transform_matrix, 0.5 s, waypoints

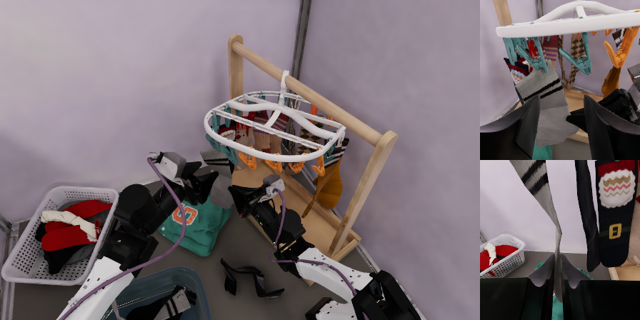R 372 -190 312, 91 28 29, 36 -90 -24, 4. L 356 -113 447, 50 -85 16, -86 -51 0, 48. Camera -121 -16 1013, 62 -24 -74, -38 -93 -1
right matrix: -0.199 0.355 0.913 0.372 -0.320 -0.904 0.282 -0.190 0.926 -0.236 0.294 0.312; gripper: 0.004
left matrix: -0.077 -0.861 0.503 0.356 0.136 -0.509 -0.850 -0.113 0.988 0.003 0.156 0.447; gripper: 0.048

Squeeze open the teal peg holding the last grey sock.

right matrix: -0.140 0.374 0.917 0.353 -0.316 -0.894 0.317 -0.199 0.938 -0.245 0.243 0.293; gripper: 0.000
left matrix: -0.076 -0.861 0.503 0.356 0.135 -0.509 -0.850 -0.113 0.988 0.003 0.155 0.447
